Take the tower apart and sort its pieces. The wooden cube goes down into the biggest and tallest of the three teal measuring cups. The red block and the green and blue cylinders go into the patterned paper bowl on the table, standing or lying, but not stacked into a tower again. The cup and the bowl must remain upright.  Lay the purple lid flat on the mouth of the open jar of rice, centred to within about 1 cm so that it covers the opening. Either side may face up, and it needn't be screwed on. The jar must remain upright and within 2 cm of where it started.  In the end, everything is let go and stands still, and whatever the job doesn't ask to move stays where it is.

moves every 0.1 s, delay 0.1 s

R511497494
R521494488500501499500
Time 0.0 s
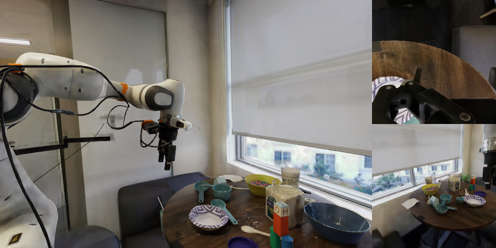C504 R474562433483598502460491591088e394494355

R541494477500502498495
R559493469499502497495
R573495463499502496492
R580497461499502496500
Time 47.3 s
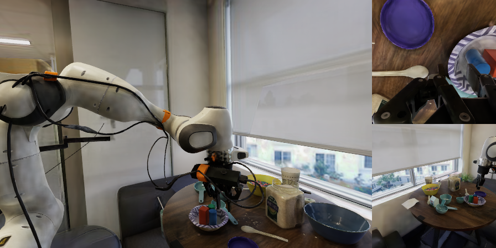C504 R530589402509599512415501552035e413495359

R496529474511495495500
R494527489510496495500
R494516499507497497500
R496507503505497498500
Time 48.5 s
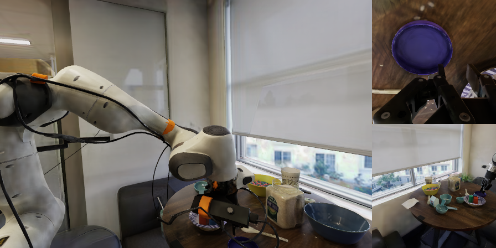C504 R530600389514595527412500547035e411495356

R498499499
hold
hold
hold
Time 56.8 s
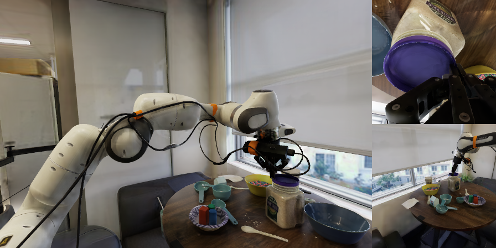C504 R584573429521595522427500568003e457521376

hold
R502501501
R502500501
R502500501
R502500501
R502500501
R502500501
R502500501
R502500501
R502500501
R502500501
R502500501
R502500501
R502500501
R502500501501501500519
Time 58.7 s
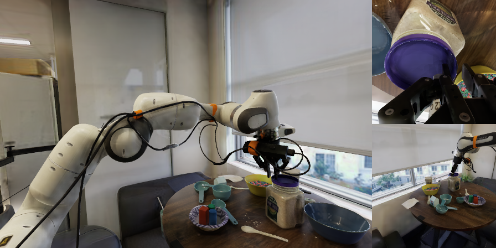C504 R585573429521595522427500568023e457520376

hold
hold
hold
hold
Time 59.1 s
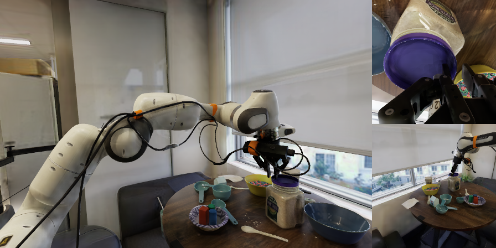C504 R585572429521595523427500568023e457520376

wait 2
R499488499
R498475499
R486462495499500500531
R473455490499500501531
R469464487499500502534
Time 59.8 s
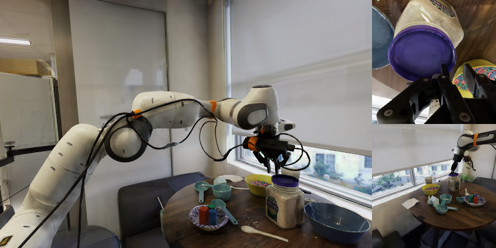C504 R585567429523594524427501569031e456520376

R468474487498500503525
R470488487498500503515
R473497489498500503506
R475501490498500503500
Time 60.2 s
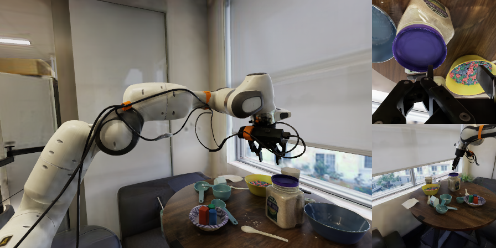C504 R580558428523594524427501569061e452515374

R477500490498500503500
R478498491
R480498492
R482498493
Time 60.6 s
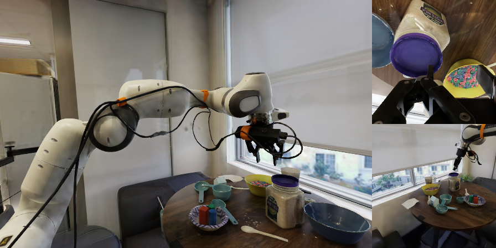C504 R577558426522595524427500569060e449513373

R485499494
R487500495
R489500495
R489500496
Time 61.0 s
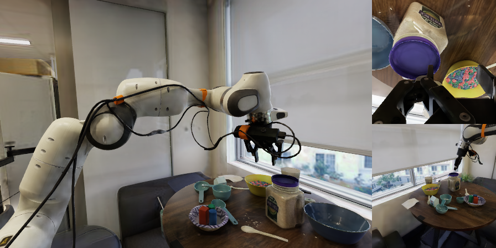C504 R576557426521595524427499569060e448512373

R491499496
R493499497
R496499497
R499500498
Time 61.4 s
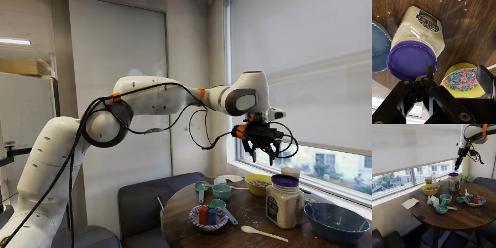C504 R573557425520595524427499569060e446510372

R502501498
R503501499
R503501500
R503501501
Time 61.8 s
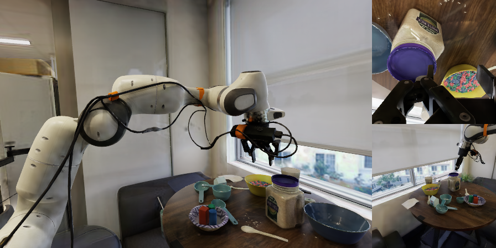C504 R572557424520595523427499568060e445510372

R503500501
R503500501
R503500501
R502500501
R502500501
R502500501
R502500501
R502500501
R502500501
R502500500
R502500500
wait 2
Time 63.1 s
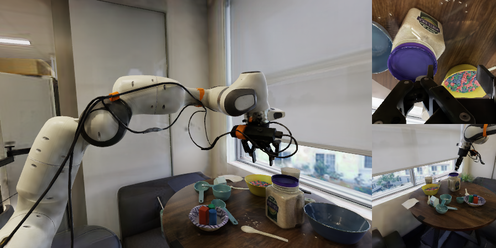C504 R573557425521595522427500569060e446510372

hold
hold
hold
hold
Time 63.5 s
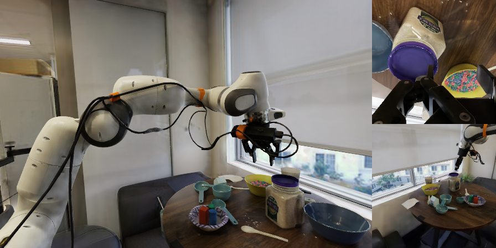C504 R573557425521595522427500569060e446510372

hold
hold
hold
hold
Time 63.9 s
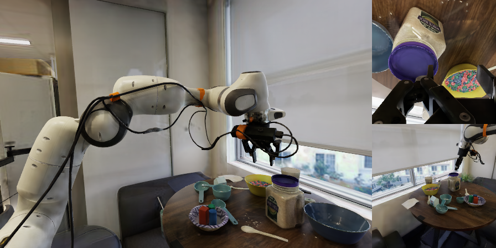C504 R573557425521595522427500569060e446510372

hold
hold
hold
hold
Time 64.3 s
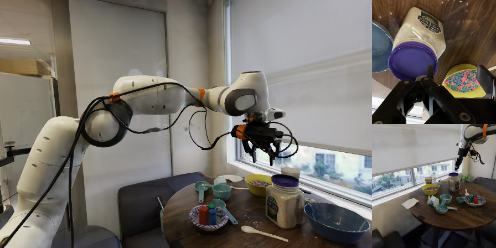C504 R573557425521595522427500569060e446510372

hold
hold
hold
hold
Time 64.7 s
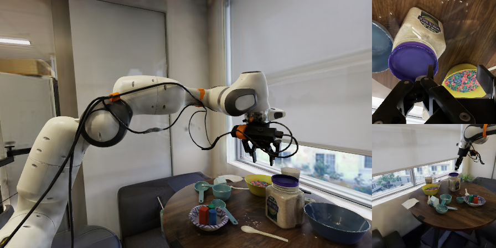C504 R573557425521595522427500569060e446510372

done
